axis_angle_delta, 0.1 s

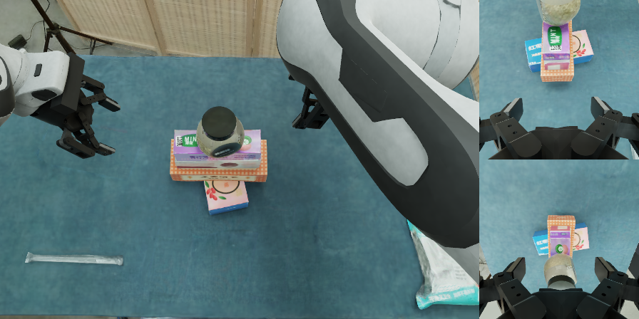R 547 -123 342, -1 25 -97, -100 -4 0, 85. L 532 217 242, 2 -50 -87, -100 -4 0, 85. Camera 240 -29 852, 36 0 -93, 2 -100 1

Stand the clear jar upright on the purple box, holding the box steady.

right position: 0.0 0.2 -0.1; rotation: 0.95 0.24 -0.20 0.5; gripper: 8.5
left position: 0.2 -0.2 -0.3; rotation: -0.60 0.67 -0.43 0.1; gripper: 8.5
